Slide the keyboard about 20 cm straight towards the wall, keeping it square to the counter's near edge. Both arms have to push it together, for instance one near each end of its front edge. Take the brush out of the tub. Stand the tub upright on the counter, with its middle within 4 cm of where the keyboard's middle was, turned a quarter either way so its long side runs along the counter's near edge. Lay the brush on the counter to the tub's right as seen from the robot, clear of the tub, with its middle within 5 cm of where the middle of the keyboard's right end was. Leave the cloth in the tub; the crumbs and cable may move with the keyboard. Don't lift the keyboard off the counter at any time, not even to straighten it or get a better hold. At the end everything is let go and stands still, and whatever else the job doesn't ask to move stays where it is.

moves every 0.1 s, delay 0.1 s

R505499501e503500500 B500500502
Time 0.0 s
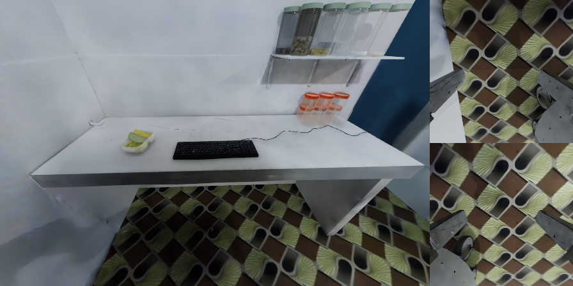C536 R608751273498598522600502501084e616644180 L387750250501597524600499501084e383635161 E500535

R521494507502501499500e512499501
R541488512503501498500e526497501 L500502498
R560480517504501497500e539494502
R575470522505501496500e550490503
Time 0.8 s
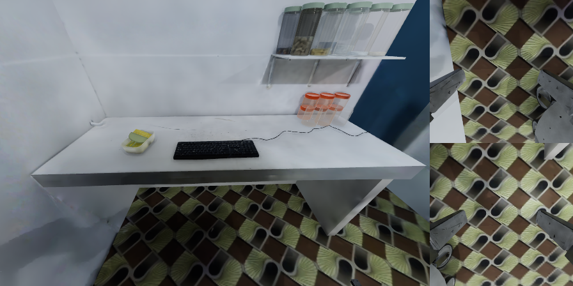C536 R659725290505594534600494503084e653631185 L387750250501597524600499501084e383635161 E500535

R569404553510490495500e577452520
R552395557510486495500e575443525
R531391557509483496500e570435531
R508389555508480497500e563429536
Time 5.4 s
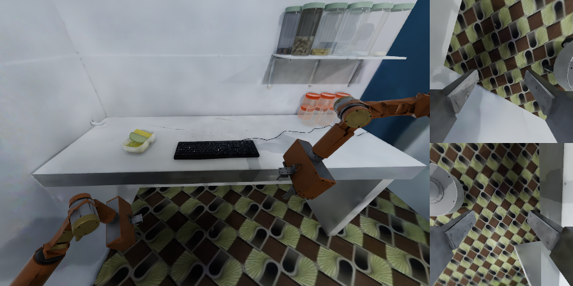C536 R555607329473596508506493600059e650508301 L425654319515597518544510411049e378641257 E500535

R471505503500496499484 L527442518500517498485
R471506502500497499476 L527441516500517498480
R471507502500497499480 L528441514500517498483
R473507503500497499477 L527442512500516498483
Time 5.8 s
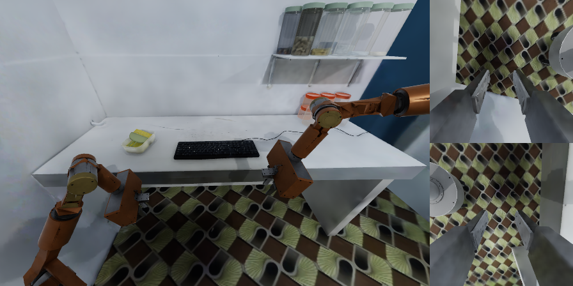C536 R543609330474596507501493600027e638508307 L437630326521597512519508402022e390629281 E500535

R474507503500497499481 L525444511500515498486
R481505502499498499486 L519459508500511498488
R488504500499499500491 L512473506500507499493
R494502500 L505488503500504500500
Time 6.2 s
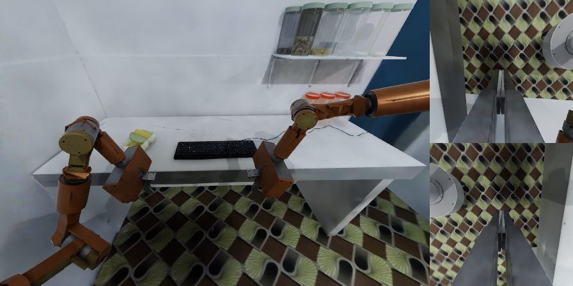C536 R535611331475597506498493600000e630509310 L445613329525597507502507400000e400617294 E500535

L502496501
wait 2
B504499500
B509497501
B514495501
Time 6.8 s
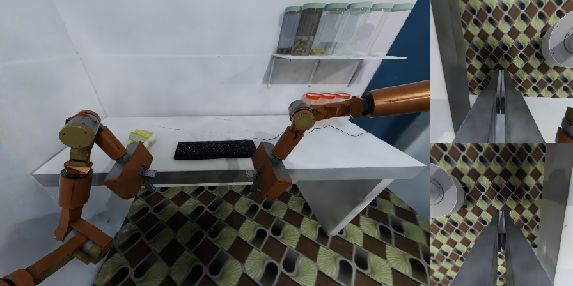C536 R534612332475597506498494600000e629510311 L445611331525596507501507400000e401615297 E500535

B517494501
B518493501
B518493501
B518493502
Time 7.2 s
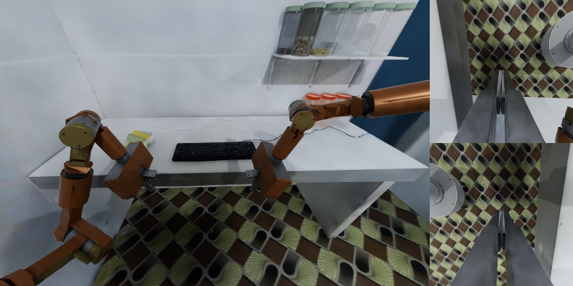C535 R534609335475597506499494600000e628507313 L445609335525596507500507400000e400613301 E500535

B518493502
B517493502
B517493501
B517493502
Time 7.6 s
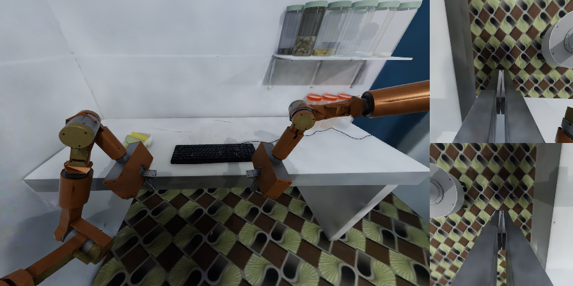C535 R533611334475597506499494600000e628509313 L444610334525596507501507400000e399614300 E500535

B518493502
B518493502
B518493501
B518493501
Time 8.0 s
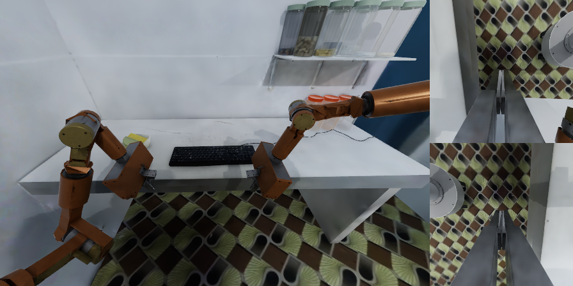C535 R531612335475597506499494600000e626510314 L442611334525596507501507400000e398616300 E500535

B518493502
B518493502
B518493502
B518493502
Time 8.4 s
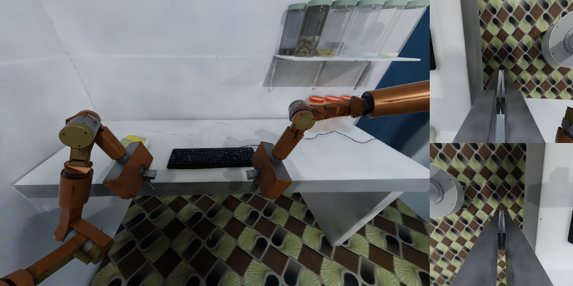C535 R533609335475597506499494600000e628507313 L444609334525596507500507400000e400613300 E500535

B517493501
B517493501
B517493501
B518493502
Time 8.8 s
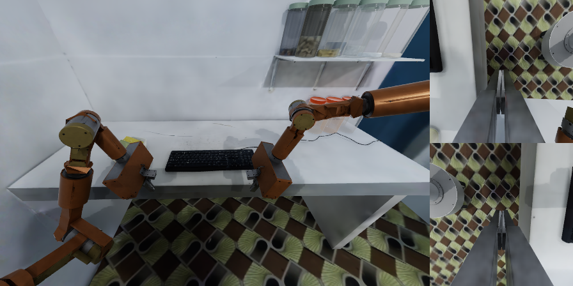C535 R535611332475597506499494600000e630509311 L446610332525596507500507400000e402615298 E500535

B518493502
B518493502
B518493502
B518493502
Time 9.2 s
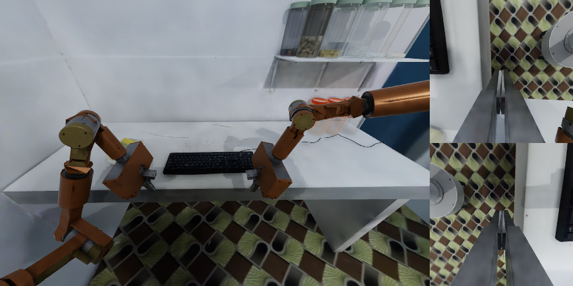C535 R534609334475597506498494600000e629507313 L445609333525596507502507400000e401613298 E500535

B518493501
B518493501
B518493501
B517493502
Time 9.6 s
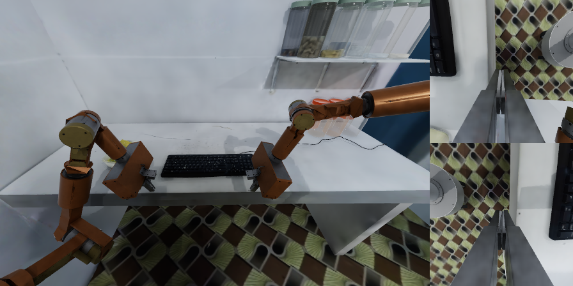C535 R535609334475597506499494600000e629507312 L446608334525596507500507400000e401613300 E500535

B517493502
B517493502
B518493502
B518493502
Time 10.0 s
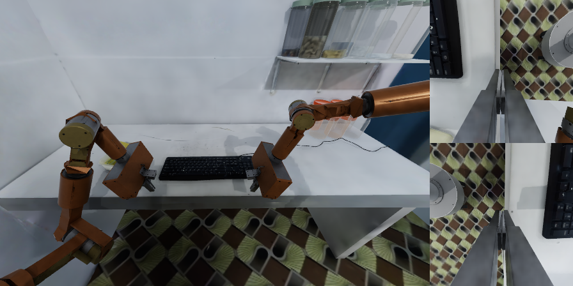C535 R535610331475597506500494600000e629508309 L446609332525596507499507400000e401613299 E500535

B518493502
B518493501
B518493501
B518493501
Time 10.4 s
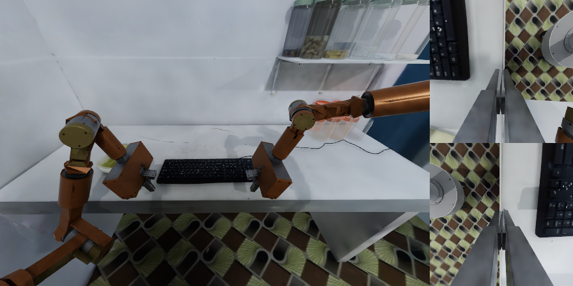C536 R532610333475597506498494600000e627508313 L443609332525596507501507400000e399614298 E500535

B518493502
B518493502
B517493502
B517493502
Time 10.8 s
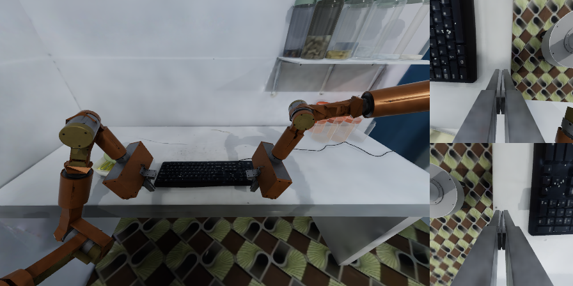C535 R537607336475597506500494600000e632505313 L448607336525596507500507400000e404611302 E500535

B513495501
B508496501
hold
hold
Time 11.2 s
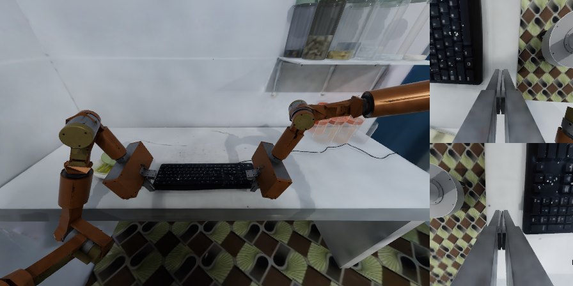C535 R533609332475597506499494600000e627507311 L444609331525596507501507400000e399613297 E500535

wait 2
R501506501 L501506501
R501512502 L501512501
R503522504 L502523501
R504531506 L504532502
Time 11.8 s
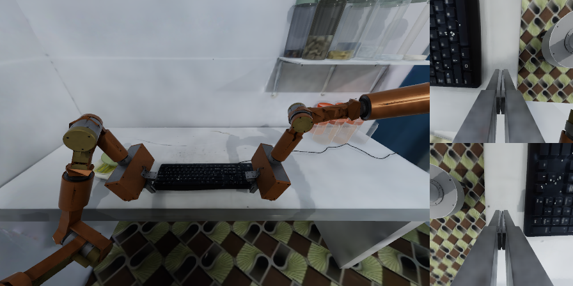C535 R533614333474596506499494600000e627510312 L445613332526596507500507400000e398616295 E500535

R504530509 L503531506
R503524512 L502525510
R502514515500501500500 L501514514
R501505518 L500506517
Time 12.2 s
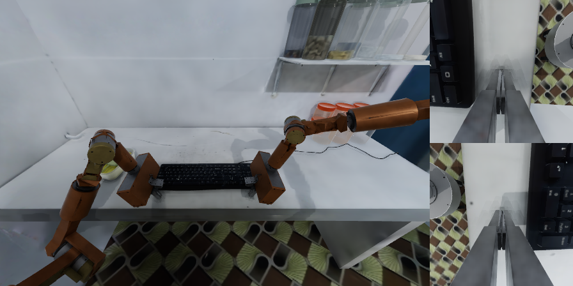C535 R534624338474597506500494600000e626516315 L446624335526596507500507400000e394619291 E500535

R500501522 L500502522
R500501526 L500500527
R500501532 L500499533
R500501537 L500500538
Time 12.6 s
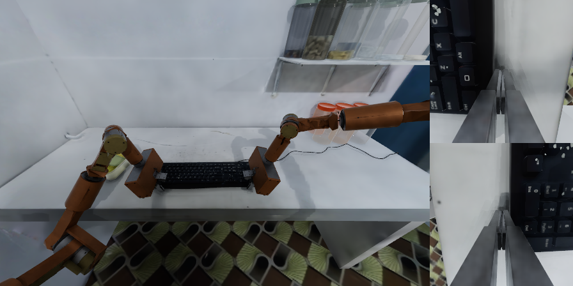C535 R534624349474596506500494600000e624520316 L446625347526596506500506400000e394615295 E500535

R500501539 L500500541
R500500541 L499500542
R500501541 L500499543
R500501540 L500498542
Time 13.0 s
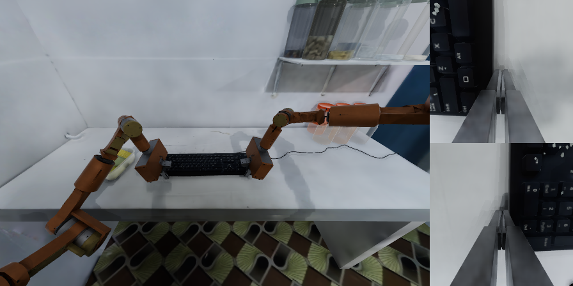C535 R534624367474596506500494600000e619526319 L446625365526596506500506400000e394606302 E500535

R500501541 L500499543
R499501539 L500498543
R499501538 L500498541
R500500500 L500500500 B500500500
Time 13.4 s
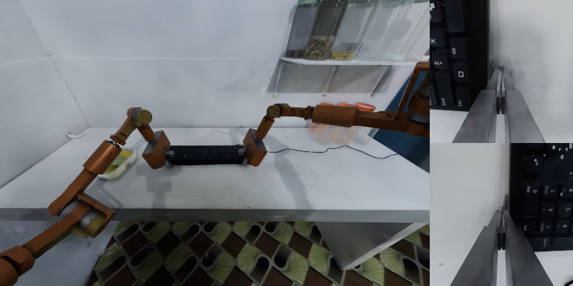C535 R533623385474596506499494600000e612532321 L445625380526596505500506400000e396598308 E500535

R500500500 L500500500 B500500500
R501501509 L500507511
R501501505 L500498506
hold
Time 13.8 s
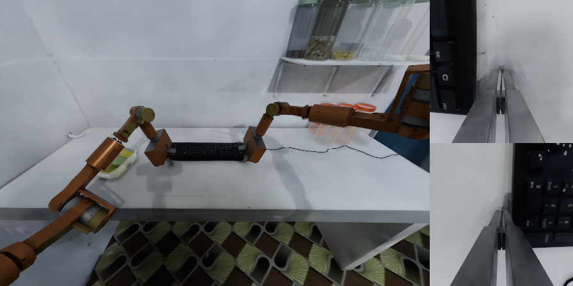C535 R535623386475597507500493600000e610533321 L446625382526596507501507400000e397595309 E500535

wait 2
L501500503
R501502500 L501498506
R500503501 L500498510
R500502501 L500499514
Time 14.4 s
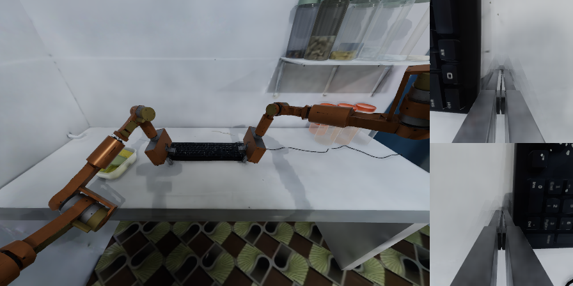C535 R534624385475597507500493600000e609534321 L445625384526596507501507400000e398593310 E500535

R501501506 L501499514
R501501512 L501499512
R500502514 L501500512
R499501513 L501499512
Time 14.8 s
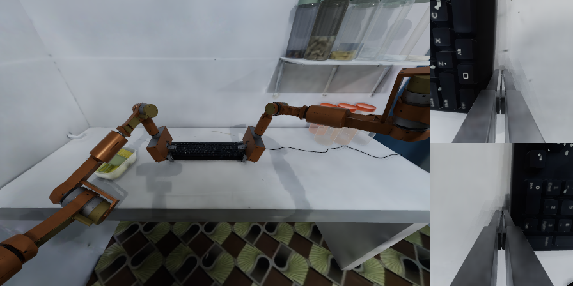C535 R534624389474596506500494600000e606536322 L445625390526596507501507400000e399589312 E500535

R500501510 L501499509
R500501508 L501500507
R501501504 L501500504
hold
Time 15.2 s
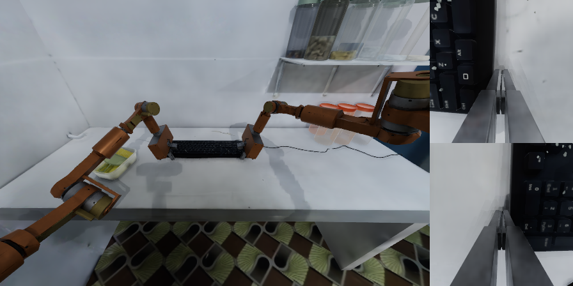C535 R534624392474596506500494600000e602537322 L445625392526596507501507400000e401586313 E500535

hold
hold
R502500494 L499498494499499500514
R503498488 L498496488499498500505
R513493482500503499500 L490485482501492501500
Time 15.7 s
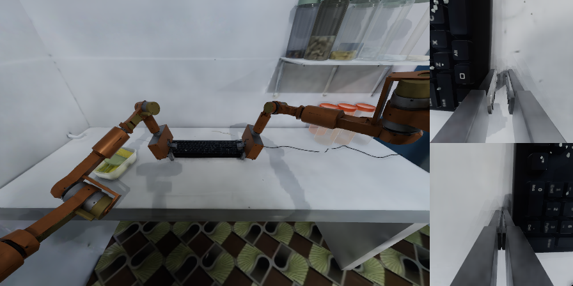C535 R534624390474596506500494600000e607535321 L445624390525596507502507400005e399588312 E500535

R523490478501505498500 L484475478503487502500
R534486480502506497500 L475465480504480503511
R539484482501508496500 L469459483504475503511
R540484483501509496500 L463461483505472504511
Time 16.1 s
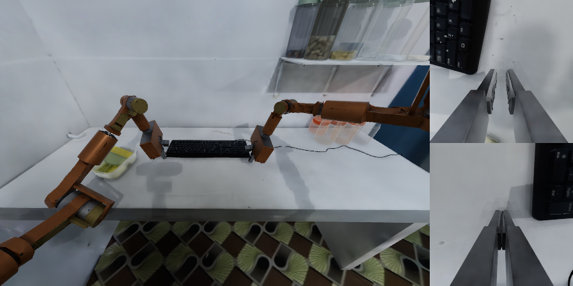C535 R547619381479597509509493599000e621526318 L435610381518597518531512405013e394593310 E500535

R541483485502509496500 L459464483506470504508
R540483484502508496500 L454474482506470504510
R540483485501508497500 L449484482506469504508
R541483485501509497500 L446494481506469504509
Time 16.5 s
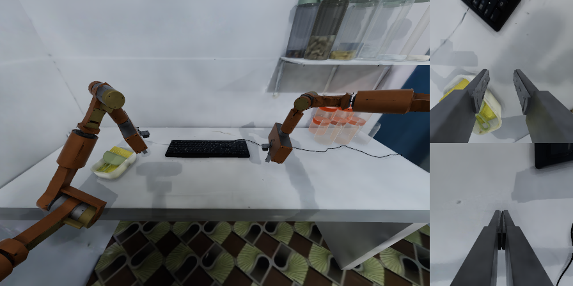C535 R564612374486598514521490597000e635516312 L415597373500595531569523431028e388595308 E500535

R541483484501509496500 L445498481506469504507
R540484484501508496500 L447501482505470504508
R540484484502509496500 L449502483505471504507
R539484484502509497500 L462502487504479503500
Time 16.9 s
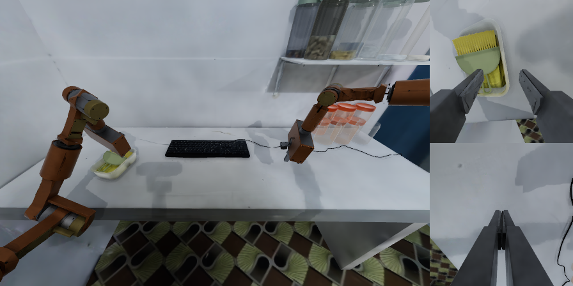C535 R581605367494598517534486593000e647508304 L393597365478591534590532472042e381600305 E500535

R536485486501508497500 L476501492502487502500
R526490490501506498500 L489501496501494501500
R517493493501503499500 L498501499
R508496497
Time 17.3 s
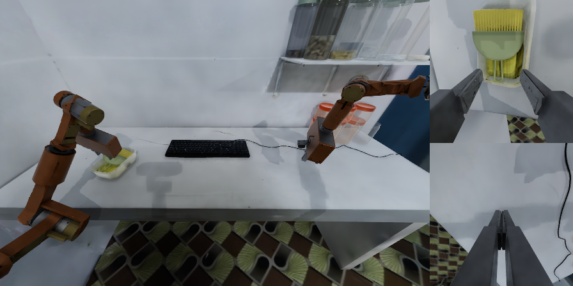C535 R593600363499598519541483590000e654504298 L387597363473590534592534483042e378602303 E500535

R502500499
hold
hold
L497507501
L493513502
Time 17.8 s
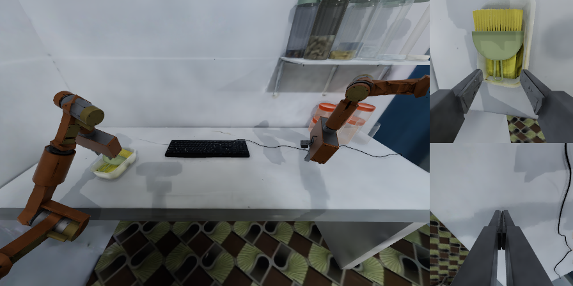C535 R593600362499598519541483590000e656504297 L386598363473590534593534483042e377603302 E500535

L488523502499500501500
L484532503
L485532502499499501500
L487529501
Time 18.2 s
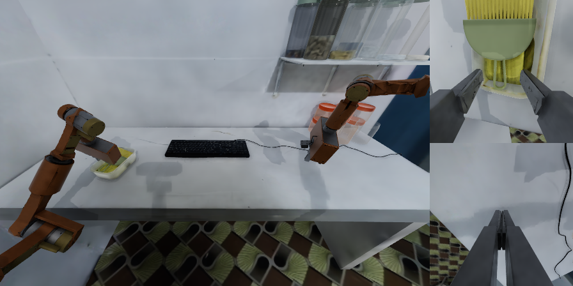C535 R593600362499598519541483590000e656504297 L381609364472590533592535483042e372608297 E500535

L491521500499500501469
L495513499499500501469
L498506500500500500487
L499502500500500500490
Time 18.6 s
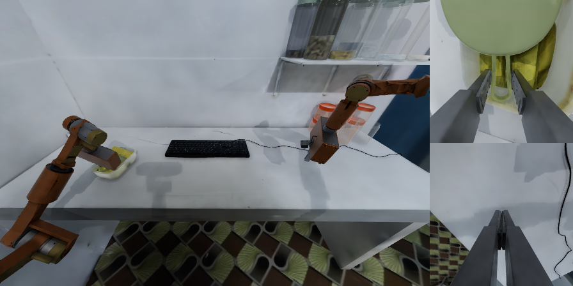C535 R593600362499598519541483590000e656504297 L378614365471590533592536483021e370612294 E500535

L500501500500500500490
L501501500500500500490
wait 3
L499493500
L499486500
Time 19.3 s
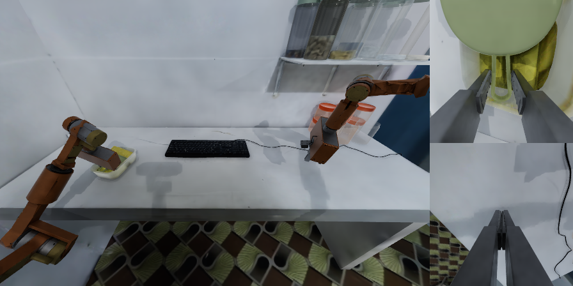C535 R593600362499598519541483590000e656504297 L378614364471590532592536483021e370610295 E500535

L502472500
L504462500500501499490
L522466500500504498490
L539476498499505497490
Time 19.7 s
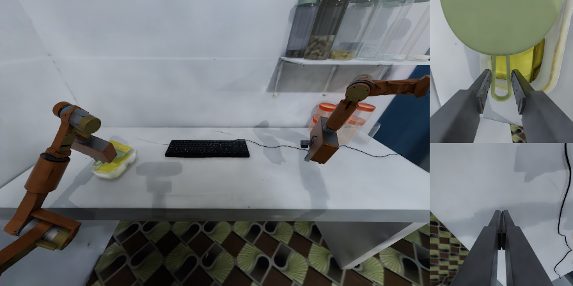C535 R593600362499598519541483590000e656504297 L380601364473591532592534482021e375605300 E500535

L557491495498507496490
L566501494498508496490
L569505494498509495490
L570506493498509495490
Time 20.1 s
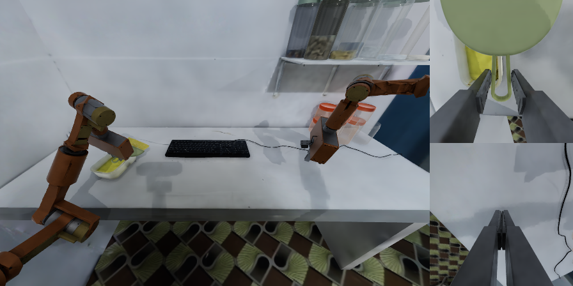C535 R594600362499598519541483590000e656504297 L407600362483593532591527470021e390603304 E500535

L569506493498509495490
L571506493498510495490
L571506493498509495490
L570506493498509495490
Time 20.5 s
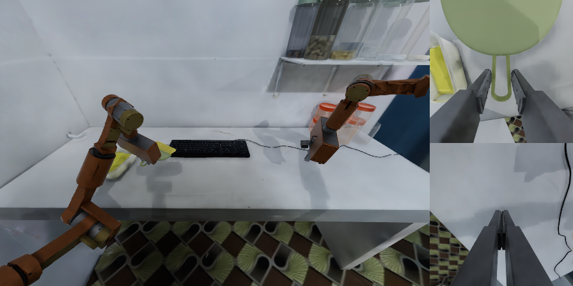C535 R593600362499598519541483590000e656504297 L436602360494595531589520458021e409603303 E500535

L570506493498509495490
L569505493498509495490
L570505492498509496490
L570506492498509496490
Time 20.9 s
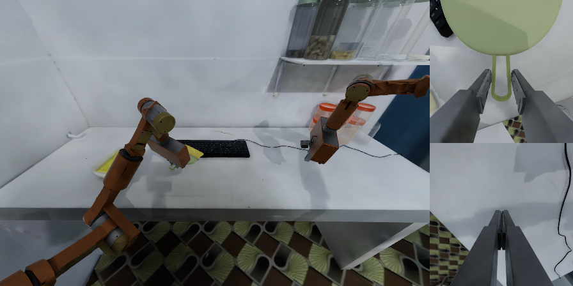C535 R593600362499598519541483590000e656504297 L466605357504596528583512446021e425601301 E500535

L570507492499508495490
L567508493498508495490
L566510493498507496490e524487496
L566512492499507497490e522485497
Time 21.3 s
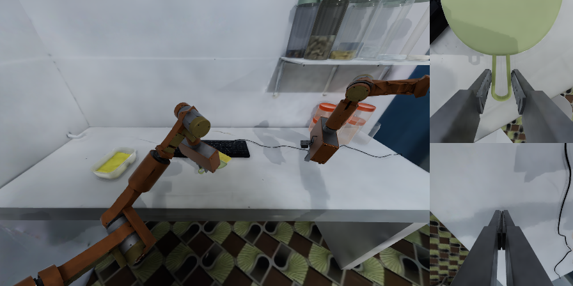C535 R593600362499598519541483590000e656504297 L495609355514596525577505437021e439597297 E500535

L563515493499506497490
L563516493499505497490
L558518493499504498490
L555520493499504498490e520480496
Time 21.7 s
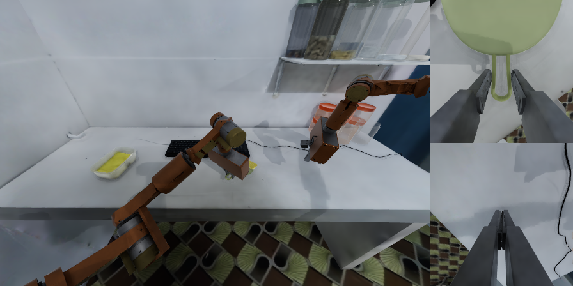C535 R593600362499598519541483590000e656504297 L521616353520595522573501431021e448591295 E500535

L540514495500503499490e511481501
L524508498
L511505499
L504501499
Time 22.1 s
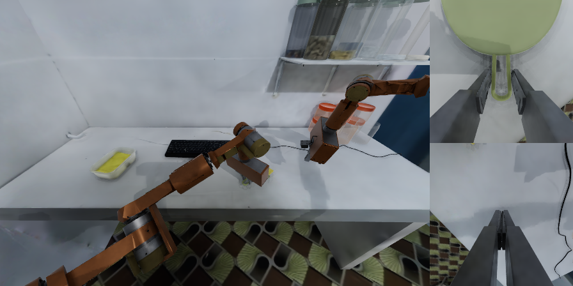C535 R593600362499598519541483590000e656504297 L534621351521595521571500429021e454585294 E500535

hold
hold
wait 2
L500507500
L500514500
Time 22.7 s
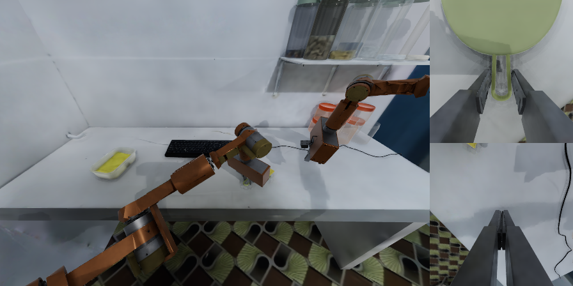C535 R593600362499598519541483590000e656504297 L534620352522595522571500429021e454585294 E500535

L500513500
L500511500e490500508
L500506500499501499516e488496511
L498501501500500500516
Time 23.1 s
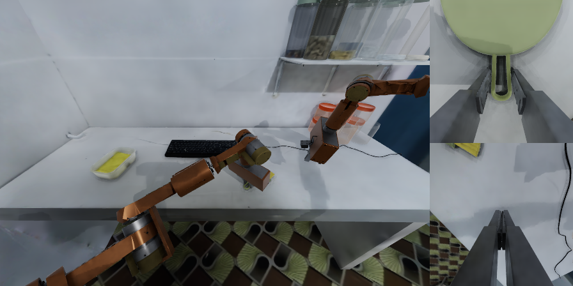C535 R593600362499598519541483590000e656504297 L535625351523595521570499429031e452586294 E500535

L499500501500500500505
hold
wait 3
L498494500
L497487500
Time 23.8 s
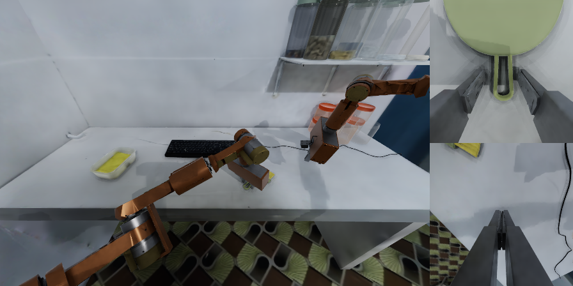C535 R593600362499598519541483590000e656504297 L534625351522595521570500429037e450585296 E500535

L485477503500498501500
L473469505500496501500e480487519
L457469508500495502500e467491524
L444472512500493503500
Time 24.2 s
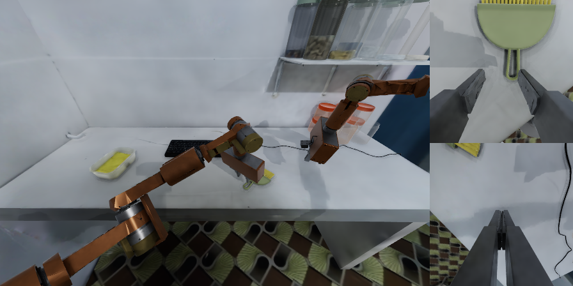C535 R594600362499598519541483590000e656504297 L523613352519596521573500432037e443583301 E500535

L440476512500493502506
L438480512500493502506
L437484511500492503500
L434488512500492503500
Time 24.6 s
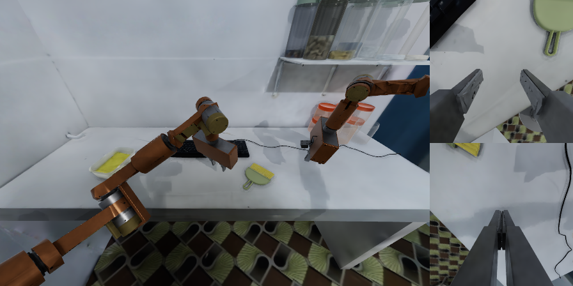C535 R593600362499598519541483590000e656504297 L496603357512596524581504441042e427583308 E500535

L434492512500492503500
L434495512500492503500
L434499512500492503500
L432502511500492503500
